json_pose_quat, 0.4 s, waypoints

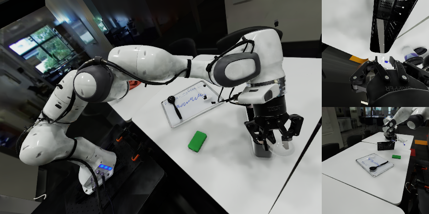R 486 -594 130, -40 -32 -86, 63 -78 0, 48. Camera 217 -627 620, 29 72 -63, 65 -63 -42
{"arm": {"position": [0.486, -0.594, 0.130], "rotation": [0.086, 0.910, 0.321, -0.250], "gripper": 0.048}}

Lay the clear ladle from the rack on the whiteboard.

{"arm": {"position": [0.485, -0.594, 0.130], "rotation": [0.086, 0.910, 0.320, -0.250], "gripper": 0.044}}
